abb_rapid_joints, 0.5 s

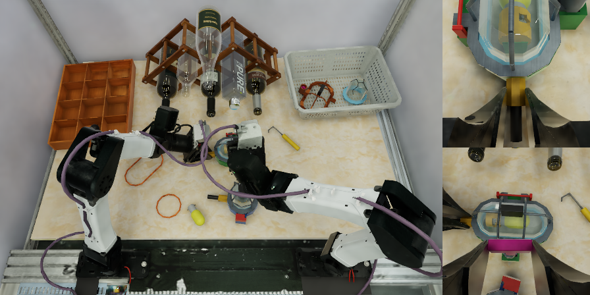R joints 59 78 41 7 45 20, 287 -64 146, 92 14 -37, 16 -99 1, 46. L joints -22 112 56 7 50 42, 345 41 21, 10 -87 -48, -99 -11 -1, 20. Camera -153 -37 957, 48 4 -87, 0 -100 -4
T_ROB_R: MoveAbsJ [58.6,77.8,41.3,6.7,45.3,20.3], vmax, fine, tool0;
T_ROB_R: g_MoveTo 45.6;
T_ROB_L: MoveAbsJ [-22.3,111.8,55.6,7.3,49.9,42.4], vmax, fine, tool0;
T_ROB_L: g_MoveTo 20.1;

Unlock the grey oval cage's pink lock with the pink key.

T_ROB_R: MoveAbsJ [59.1,82.1,41.1,10.3,49.0,22.6], vmax, fine, tool0;
T_ROB_R: g_MoveTo 0.0;
T_ROB_L: MoveAbsJ [-22.6,112.4,55.5,6.8,48.8,42.5], vmax, fine, tool0;
T_ROB_L: g_MoveTo 0.0;
